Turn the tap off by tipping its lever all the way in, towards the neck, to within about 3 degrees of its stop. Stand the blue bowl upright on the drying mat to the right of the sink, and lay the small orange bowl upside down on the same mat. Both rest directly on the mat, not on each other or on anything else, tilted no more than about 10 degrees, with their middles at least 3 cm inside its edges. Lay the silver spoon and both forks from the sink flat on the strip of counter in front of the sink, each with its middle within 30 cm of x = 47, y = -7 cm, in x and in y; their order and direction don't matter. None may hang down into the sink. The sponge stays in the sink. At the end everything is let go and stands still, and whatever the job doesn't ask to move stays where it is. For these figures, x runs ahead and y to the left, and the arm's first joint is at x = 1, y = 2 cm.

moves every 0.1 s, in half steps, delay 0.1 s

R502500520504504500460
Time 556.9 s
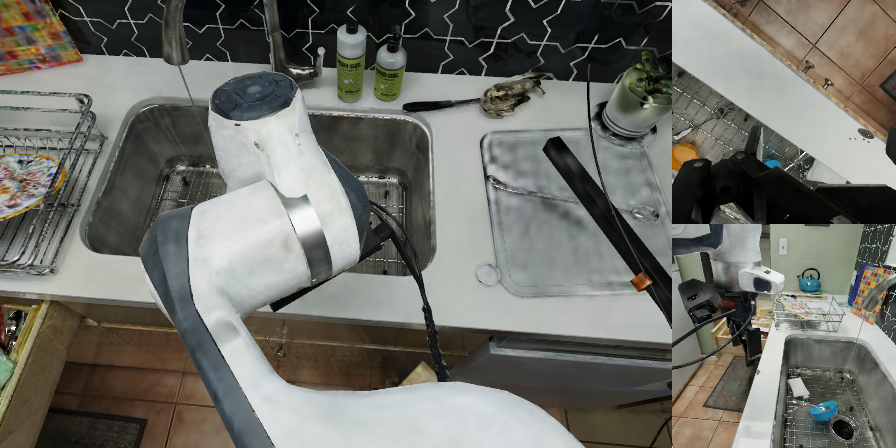C561 R481650310497600497417496445088e536567206

R505500540508506502460
R514502592518514504460
R522502636528522506460
R529504672534528505460
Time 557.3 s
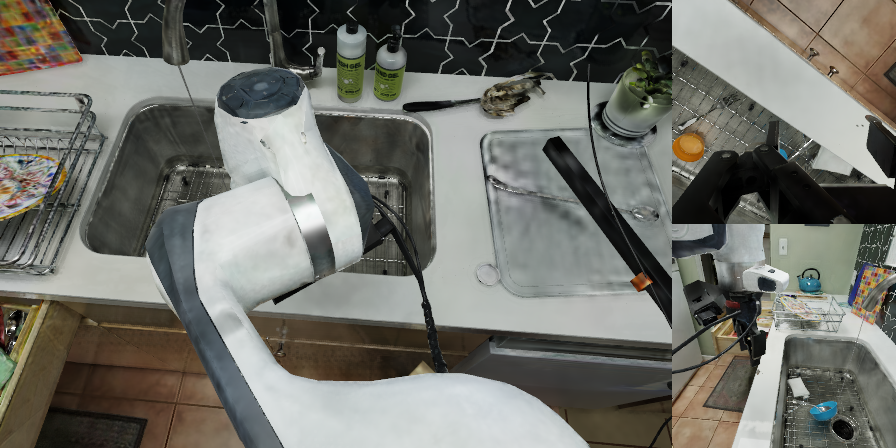C561 R481650319494600505414497448057e534566209

R533506691536532505460
R531508699536534503460
R531508703538534503462
R530508706538534503472
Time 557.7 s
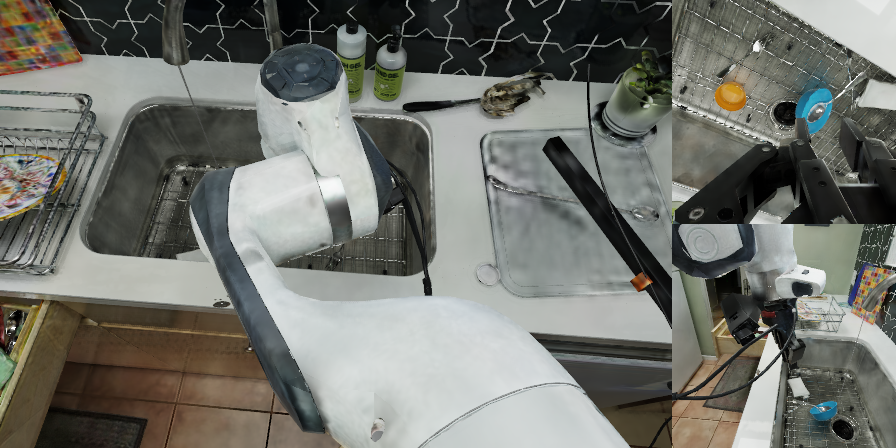C561 R486650347492596525407502462019e528564219

R530506706538534505481
R530506706538534505491
R530506708538534505500
R530506710538534505500
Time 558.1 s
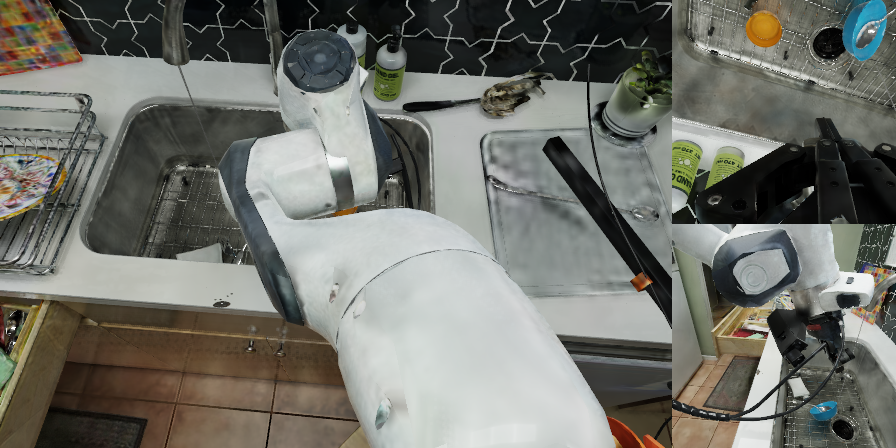C561 R490651375494589546402504479000e520565235

R530508712538534505500
R532508713540534505500
R532508717540534505500
R528512710538530503500
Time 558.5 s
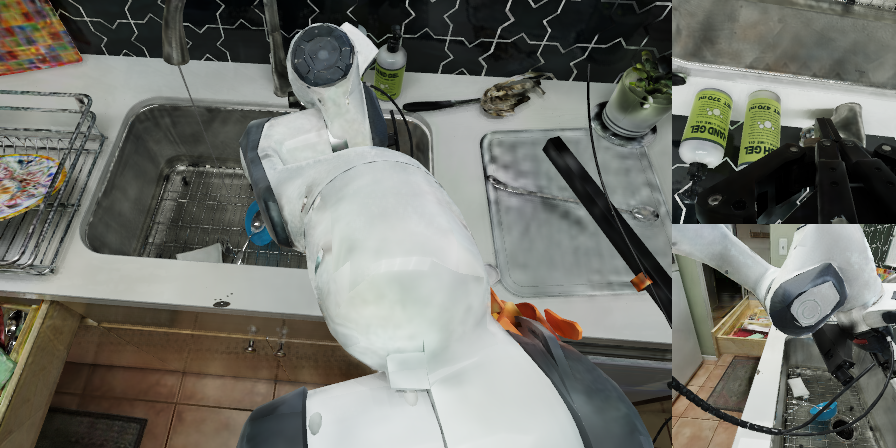C561 R495651404499578563400502497000e511571254

R523516702534528503500
R515522672524518502500
R508526644516510500500
R498526618510506500500
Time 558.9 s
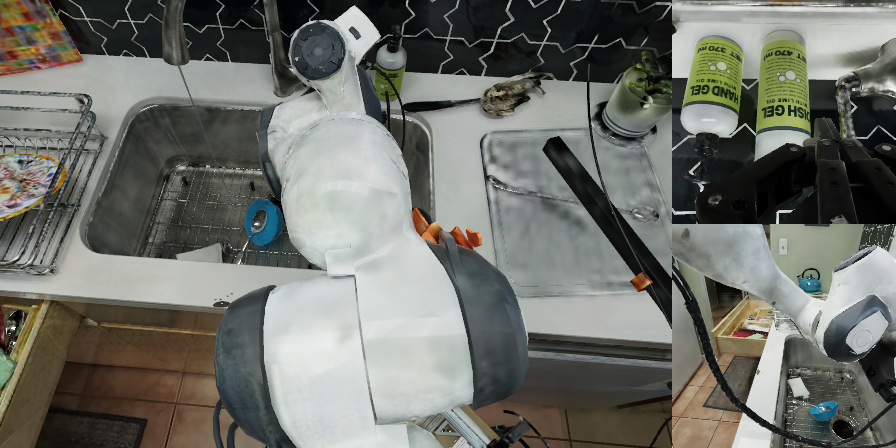C561 R498654428506569572400501507000e505582271

R490524600506504502500
R469516571
R453510547
R444506529
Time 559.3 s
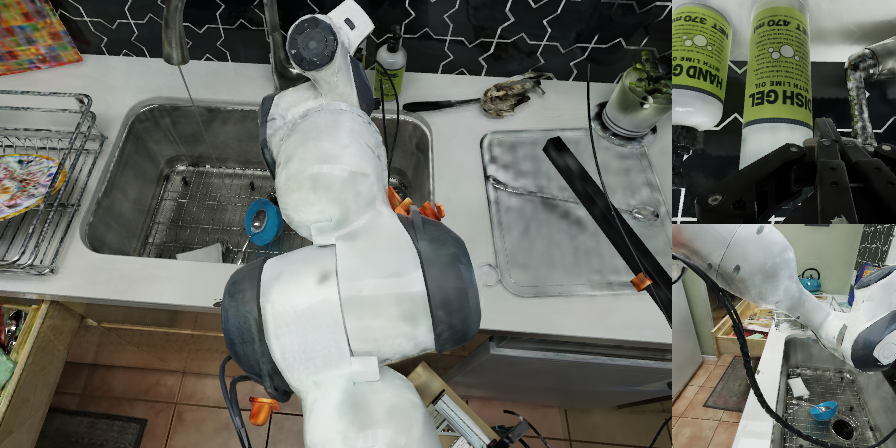C561 R496657439507566575400501508000e502590280

R440504517
R448504509
R456506505
R462506505
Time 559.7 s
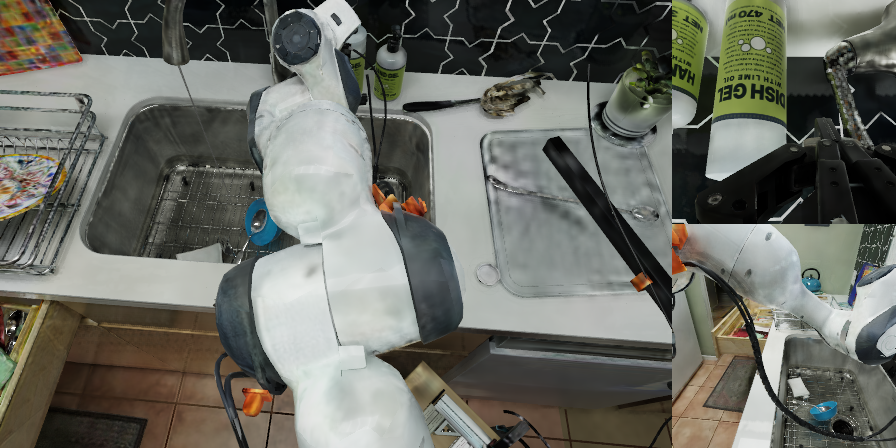C561 R492657441507567574400500509000e500592282

R462506505
R462506505
R462506505
R462506503
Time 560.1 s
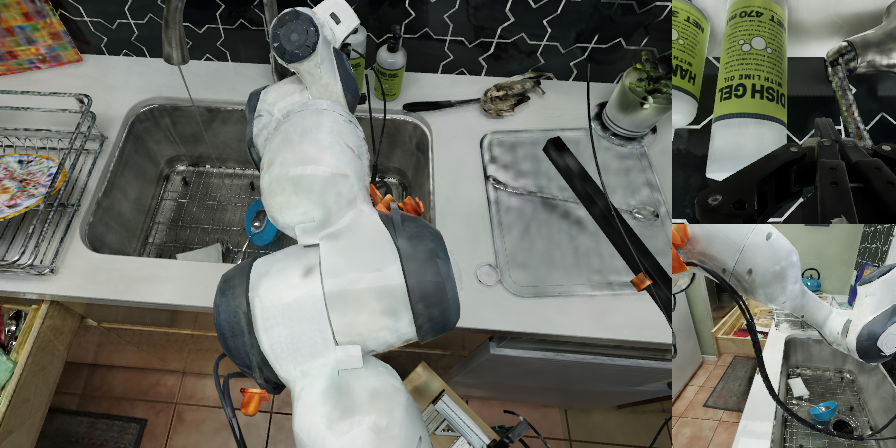C561 R492657441508567574400501510000e500591281

R462506503
R462506503
R462506503
R472504496
R482502490
R499496464
R517490436
R506490392
R495490350
R455520315478502506523
R420550293458506511523
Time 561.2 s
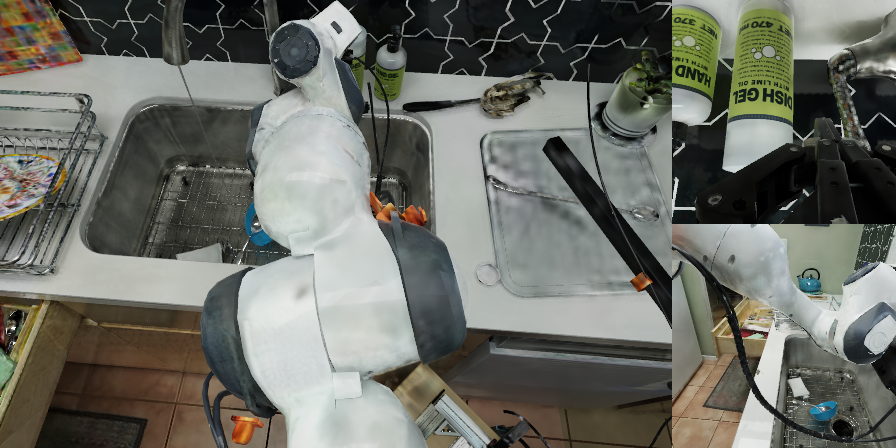C561 R491655430508566575400502510003e499585274

R402574294446508515520
R403580306442510513511
R409580322444510513500
R411582331446512513500
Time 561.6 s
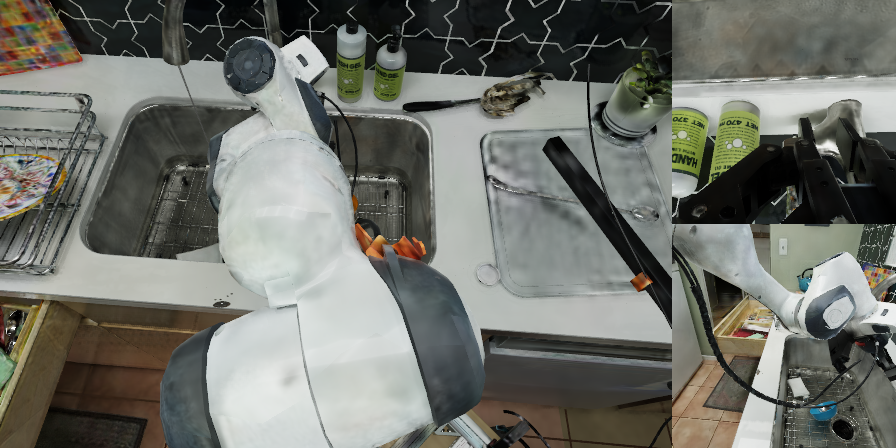C561 R475667404507583555401499514024e497578263

R409586342446512513500
R409588348444512513500
R412602361444512513500
R418616377446512511500
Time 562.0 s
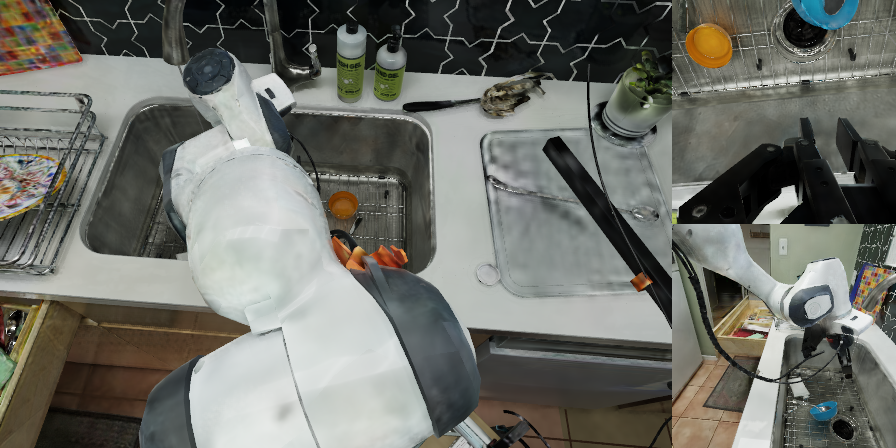C561 R460681383503595530402498519024e495577260

R428636407454510509500
R437652433460508507500
R447666459464508505500
R456676477464506505500
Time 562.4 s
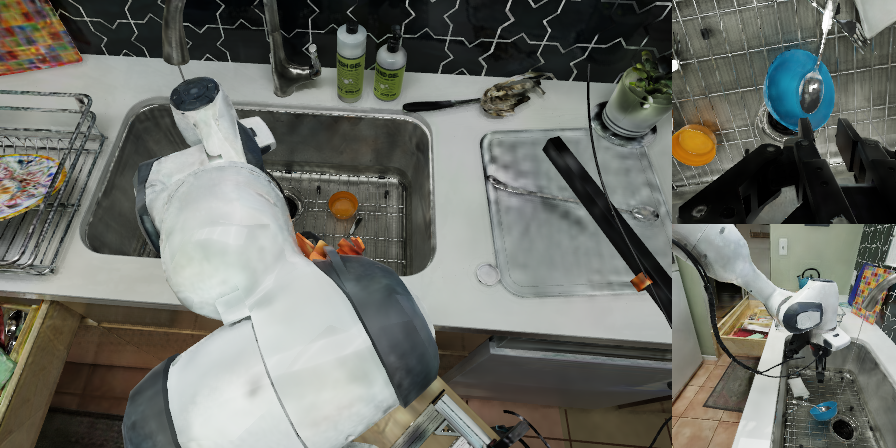C561 R448704368500600507403498526024e488585267

R462674491466504507500
R464668499468504507500
R468634503474502506500
R472600504478502506500
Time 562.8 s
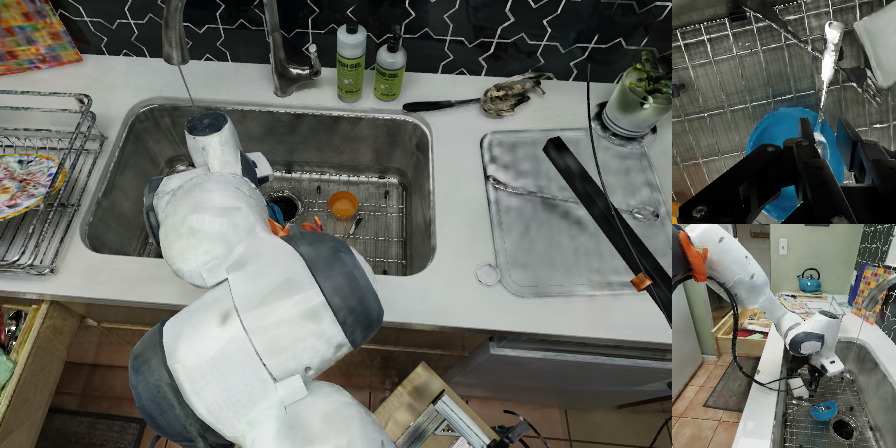C561 R445727366499600494404500529024e483595276

R478554504486500506500
R484520504490498504500
R488500500492498504500
R492492496494498504500
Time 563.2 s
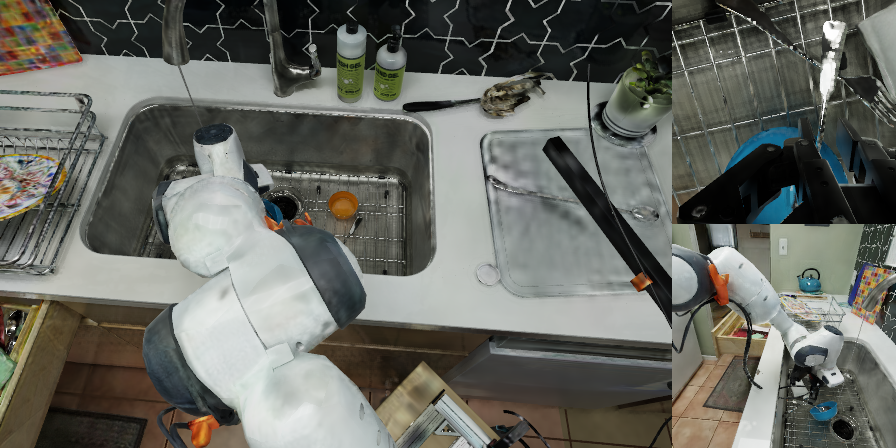C561 R443734367498600491404501529024e481603281

R494494494494498504500
R498498492494498504500
R500498492494500504500
R500498496
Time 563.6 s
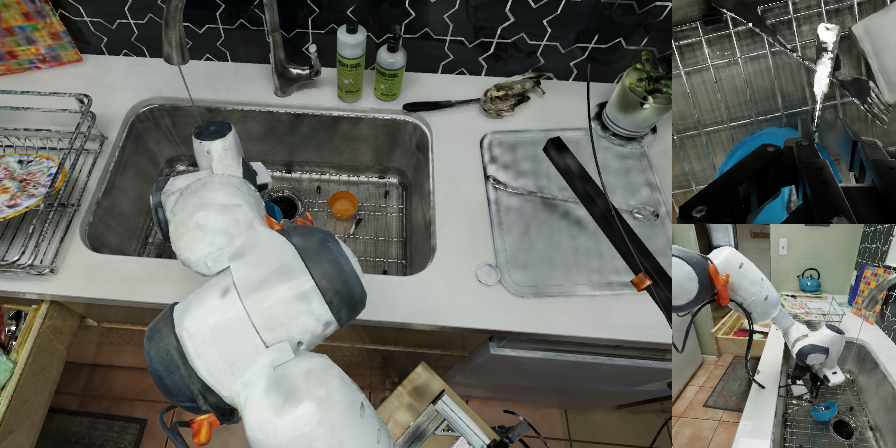C561 R442734367497599489404500529024e481603281

hold
hold
hold
hold
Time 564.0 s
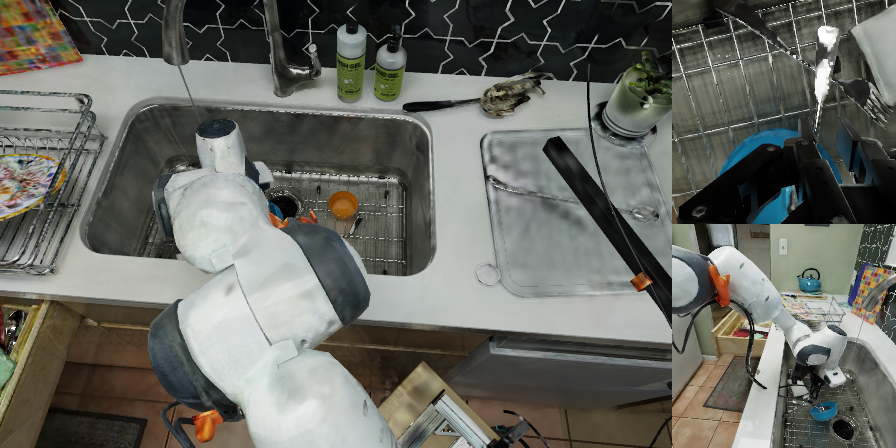C561 R442733367496599488404500529024e482603282

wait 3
R500506500500506498500
R500512500500510498500
R500526498502514498500
R500540498502516498500
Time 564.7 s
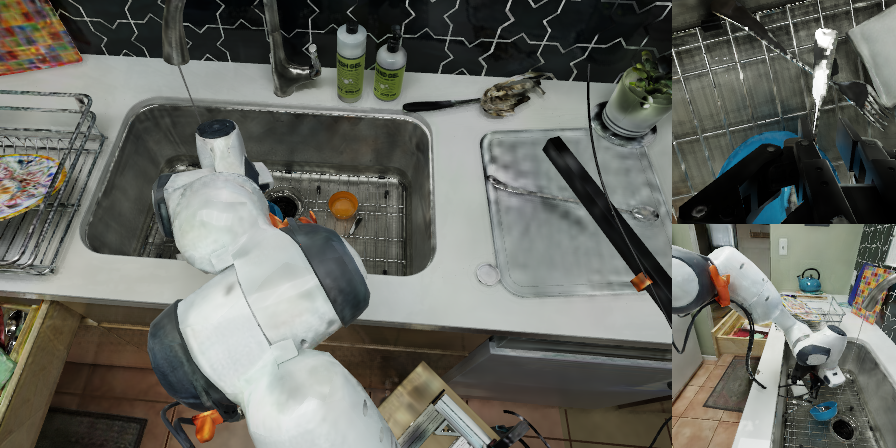C561 R442734366495599487405499531024e481604282

R498550500502514498500
R498554502504510498500
R496548506506508498500
R494538508506506498500
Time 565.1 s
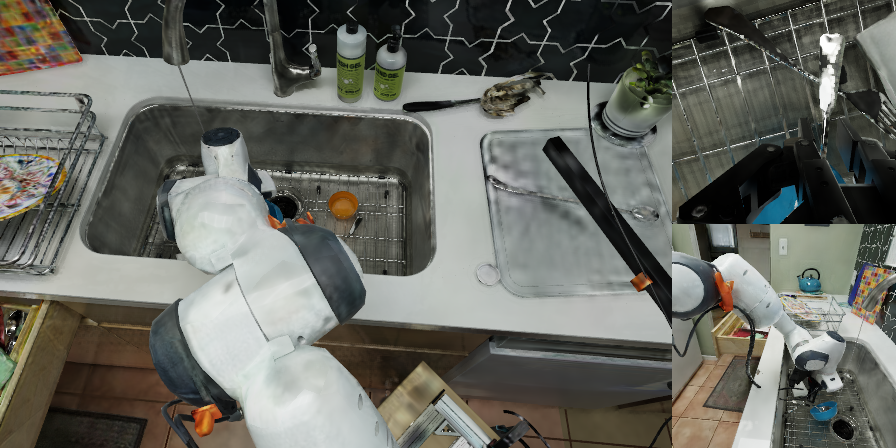C561 R442740364495599486406500534024e481606283

R492526510506506498500
R492516512506506498500
R492510512506506500477
R494508512506506500477
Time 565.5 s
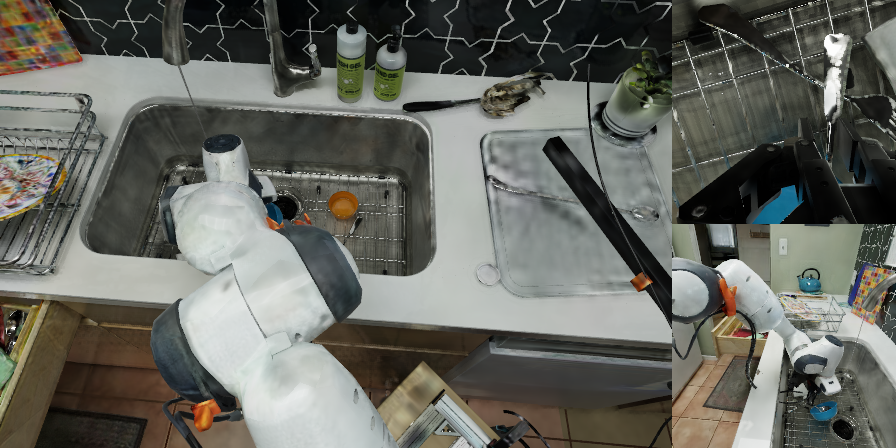C561 R442743364495599486406501534020e480608284

R494506512506506498480
R496508512506506498490
R496508508506504498493
R498506506504502498493
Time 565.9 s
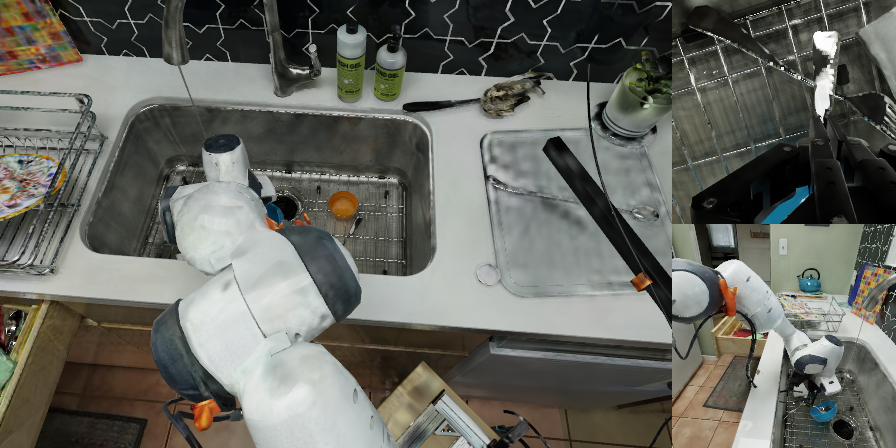C561 R441743365495599487407500536007e480608284

R500506502502500498493
R504506500
R504506500
R504506500
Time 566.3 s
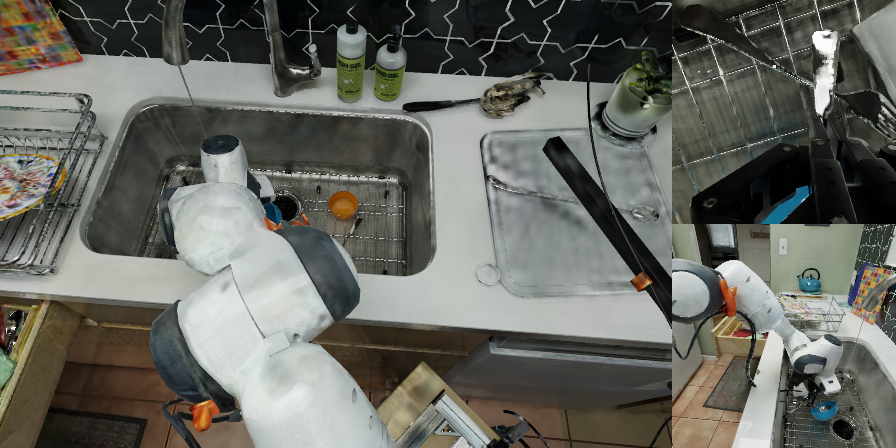C561 R441743366495599488407500536007e480608283

R504496498
R502488498
R500462494
R498436490
R494396496500488498493
R494358502500476500493
R494324512496456500493
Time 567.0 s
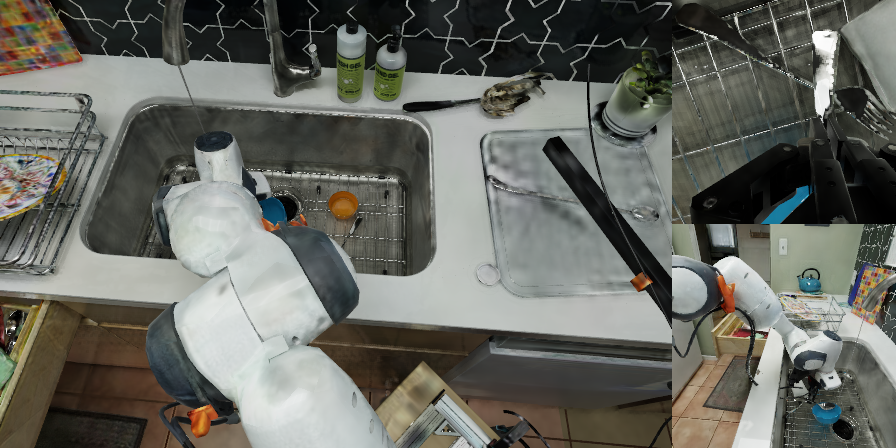C561 R439736367496599491406500533007e480605282

R494304524494438500493
R492298526494426500493
R490302526494420500493
R482322498492412500493
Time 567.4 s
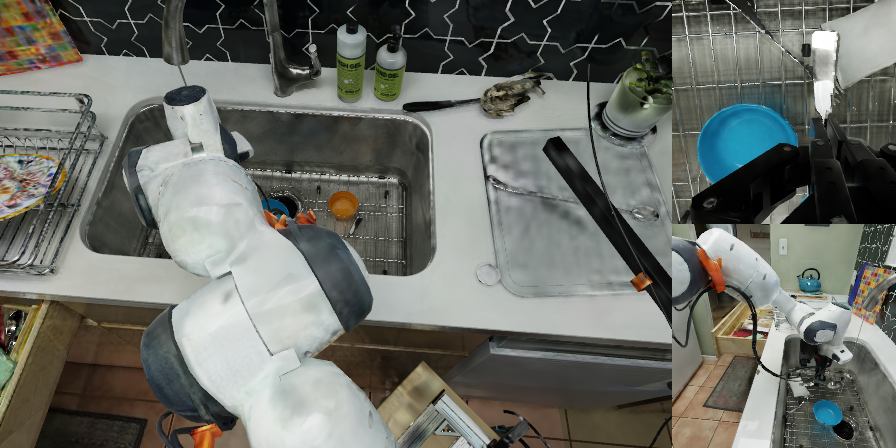C561 R435710373500600490400500503007e482599278

R474342472492406500493
R463372435492400500494
R456392407492394500493
R454414373494392498494
